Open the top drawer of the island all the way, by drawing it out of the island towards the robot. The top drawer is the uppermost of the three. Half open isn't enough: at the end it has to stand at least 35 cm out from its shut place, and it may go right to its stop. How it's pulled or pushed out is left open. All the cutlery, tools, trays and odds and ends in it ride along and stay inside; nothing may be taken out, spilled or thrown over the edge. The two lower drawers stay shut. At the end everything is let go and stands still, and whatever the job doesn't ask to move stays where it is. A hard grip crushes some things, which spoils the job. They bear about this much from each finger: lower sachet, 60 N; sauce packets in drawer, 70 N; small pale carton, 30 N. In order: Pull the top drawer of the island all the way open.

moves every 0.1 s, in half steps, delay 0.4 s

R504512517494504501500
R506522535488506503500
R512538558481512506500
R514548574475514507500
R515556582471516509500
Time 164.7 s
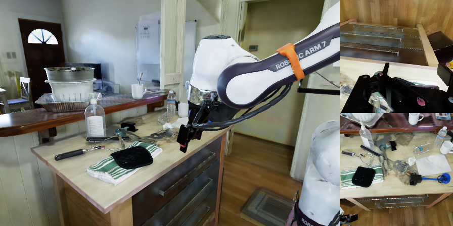C516 R518573401488596524440512421088e632481338

R509544563477512507500
R511544564479514508500
R513544564479516508500
R518548572477518509500
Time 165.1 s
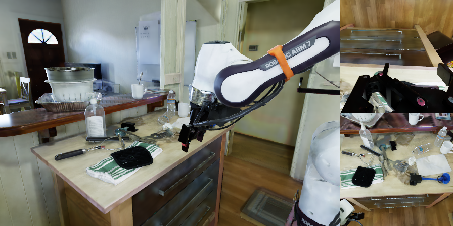C516 R521578408487598517435505424088e629479341

R513538560481514508500
R517540564481516508488
R517540566481518510488
R522544575479520512491
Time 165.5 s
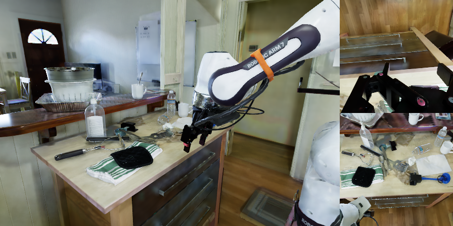C516 R525585418485599507428494431088e623476348

R517534564485516510500
R520536569485516510491
R522538569485518510491
R530544576483522512491
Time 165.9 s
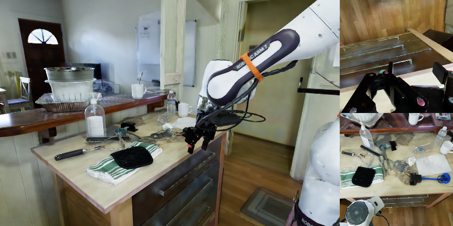C516 R529591425482598500423486438076e619474354

R523536565487518511500
R526538569489518511491
R528540572489520511491
R535544578488524513495
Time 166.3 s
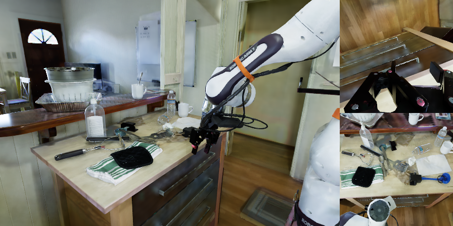C516 R533597433477597493418477447067e615473360

R529534568491518511500
R532538570491520511492
R534538574490522513492
R539544581490524515492
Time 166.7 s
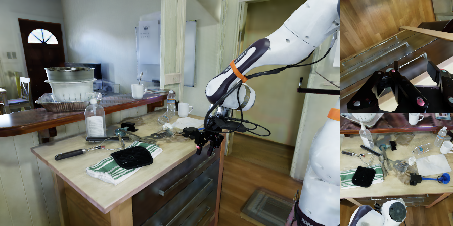C516 R538603441470595490415469458058e611473367

R533536568493518511500
R535538568492518513492
R532538570492520515492
R538540575490524521495
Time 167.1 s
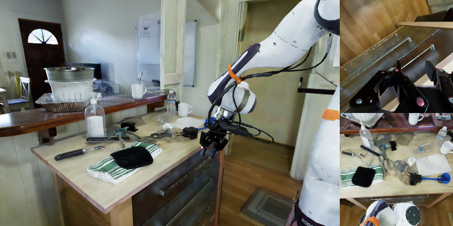C516 R544608450463592488413461470050e606474374

R529532562492516515500
R531534566492518517500
R528534572492520519500
R531538578493522523500
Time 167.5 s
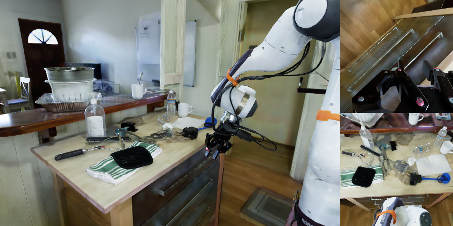C516 R550614458456589491412455482042e600475381

R538544587493524525500
R542546593495526528500
R538546593495526528500
R536546595497524528500
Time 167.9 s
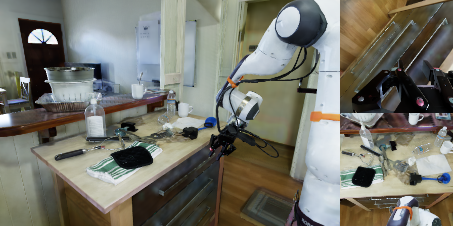C516 R556619466449586493415448493042e596478389

R533546596497524528500
R528544594499524528500
R525544597501524530500
R523546599500524532500
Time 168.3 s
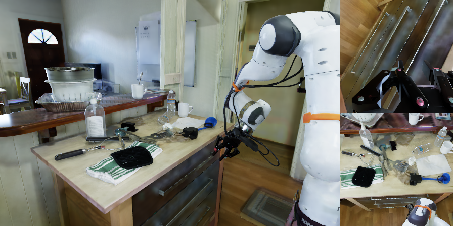C516 R563625478437578499423437508042e592485402

R519542595501522530500
R519544599502522532500
R515542598502520532500
R511538594503520530500
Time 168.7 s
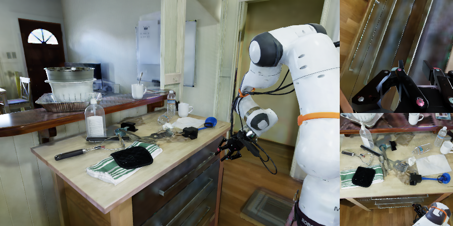C516 R568631490428569508433428518042e591493414

R508528573503514525500
R505522565504510521500
R499516558504510521500
R498510556504510519500
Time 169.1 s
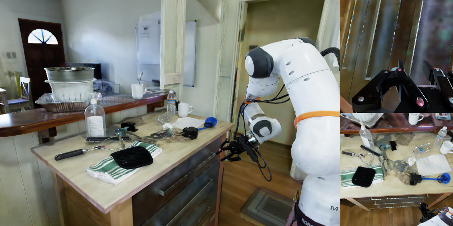C516 R571636500421560515444421525042e593501423

R500510552504508519500
R501508546504508517500
R501506542504506515500
R502504538502506514500
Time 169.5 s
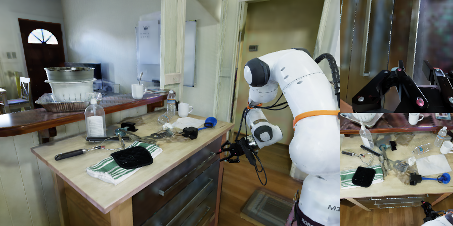C516 R573640507418553520453416528042e596509430

R500502536502506514500
R500502536502506514500
R500502532503506512500
R501500526501504510500
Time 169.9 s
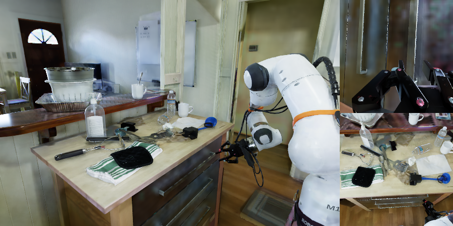C516 R573642512416549524458414529042e598513433

R500496522501504508500
R498494518501502508500
R498492518501502508500
R498492516501502508500
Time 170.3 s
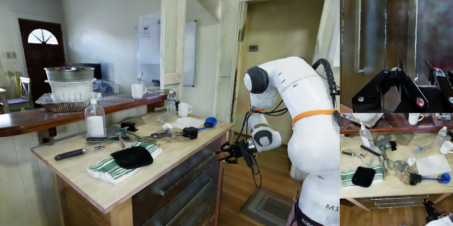C516 R573643514415546525461413529042e599516434

R500496514501504506500
R501498508
hold
hold
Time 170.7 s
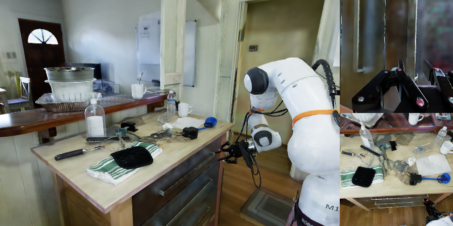C516 R573643515414545526462412529042e599517435

hold
hold
hold
R479510508
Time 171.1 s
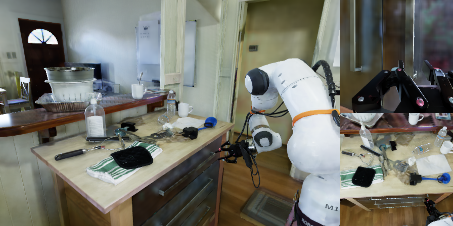C516 R573643517414543527465411529042e600518435

R456522515
R443530520
R441540522
R454540519499500494493
R466538518497500492493
R482528514497500492460
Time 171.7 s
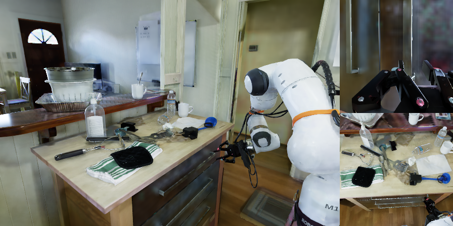C516 R570643518413541528467410528042e600518436

R493520511499500492465
R499514510499502492469
R495504511501500494479
R495504511501500494479
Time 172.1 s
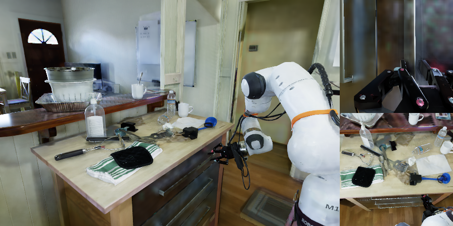C516 R562647520412540527468410529033e597522437

R495504511501500494479
R495504511
R495504511
R495504511
R495504511
R508504503
R519504492
R532504482
R546504471
R566504453
R586504437
R608504420501500494490
R623504405501500492490
R619504409499500492490
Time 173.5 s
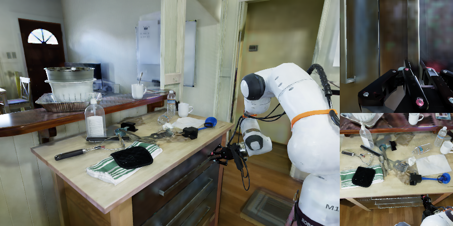C516 R562648519413541527467410529021e598523437

R623504405499500490490
R621504407499500490490
R619504409499500490490
R619504409499500490490
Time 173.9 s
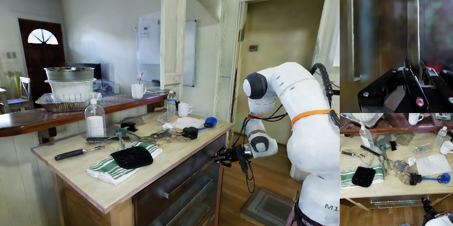C516 R569648514412539527469409529021e600522437

R621504407499500490490
R621504407499500490490
R604504421499502490490
R604504421499502490490
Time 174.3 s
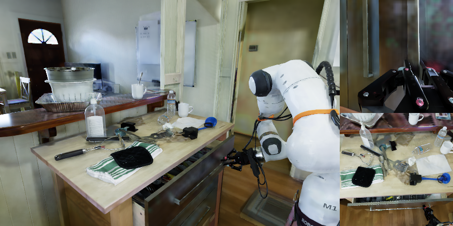C516 R580648505412539527469409529021e605519436

R606504421499502490490
R610504418499500490490
R595504428499500490490
R601504423499500490490
